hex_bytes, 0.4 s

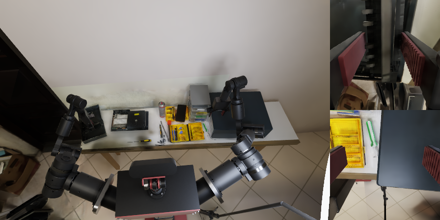R 338 1143 674, 0 100 5, 100 0 8, 86. L -584 1226 640, 0 100 0, 45 0 -89, 43. Camera 1353, -2 84 54, 100 3 0

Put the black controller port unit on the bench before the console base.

80080080080080080000095CBA05667FF7F77EEFFF
